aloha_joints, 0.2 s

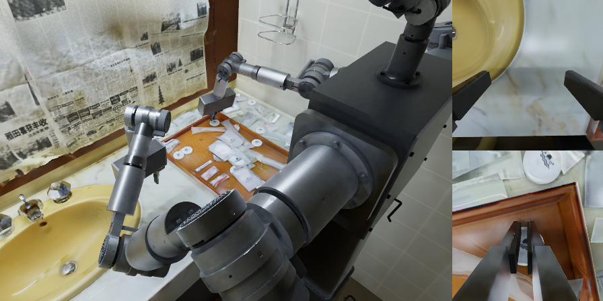R joints 162 -97 -104 -18 2 71 26, 723 -220 26, 34 -8 -94, -23 -97 0, 6. L joints -125 -83 137 -101 -28 114 -55, 512 266 113, 12 -1 -99, 1 -100 1, 77. Camera -133 549 864, 53 -52 -67, -71 -71 0
[-2.178, -1.446, 2.399, -1.771, -0.481, 1.985, -0.956, 0.97, 2.826, -1.687, -1.810, -0.308, 0.036, 1.237, 0.450, 0.07]

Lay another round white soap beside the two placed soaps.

[-2.178, -1.446, 2.399, -1.771, -0.481, 1.985, -0.956, 0.95, 2.834, -1.687, -1.807, -0.314, 0.039, 1.258, 0.444, 0.05]
